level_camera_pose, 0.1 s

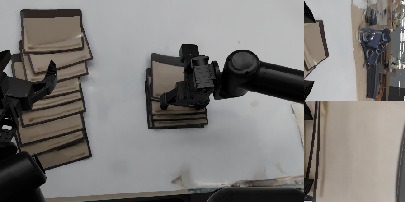R 252 852 249, 2 99 -10, 100 -1 7, 94. L -161 667 311, 18 29 94, 98 -3 -18, 94. Camera 863, 18 94 30, 98 -19 0
R563713312502599490600499507094 L460667328518529594598497482094

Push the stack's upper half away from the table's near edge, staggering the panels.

R563712313502599490600499506094
